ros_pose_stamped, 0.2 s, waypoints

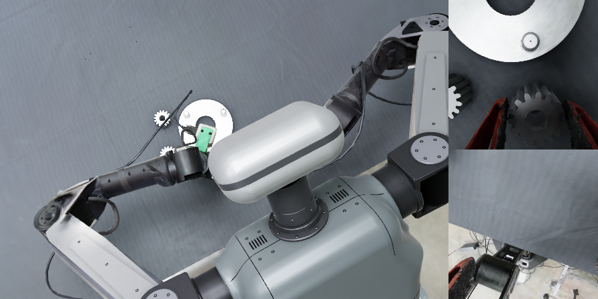R 152 -142 115, -6 27 -96, 19 -94 -28, 92. L 282 56 47, 16 -18 -97, -75 -66 0, 42. Camera 19 142 1368, 20 -11 -97, -50 -87 0
right_pose: {position: {x: 0.1519, y: -0.1420, z: 0.1147}, orientation: {x: -0.985, y: -0.096, z: 0.018, w: 0.139}}
right_gripper: {position: 0.0918}
left_pose: {position: {x: 0.2818, y: 0.0562, z: 0.0468}, orientation: {x: 0.905, y: -0.407, z: 0.112, w: 0.051}}
left_gripper: {position: 0.0420}

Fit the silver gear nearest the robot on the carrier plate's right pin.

left_pose: {position: {x: 0.2854, y: 0.0544, z: 0.0664}, orientation: {x: 0.903, y: -0.410, z: 0.118, w: 0.052}}
left_gripper: {position: 0.0000}
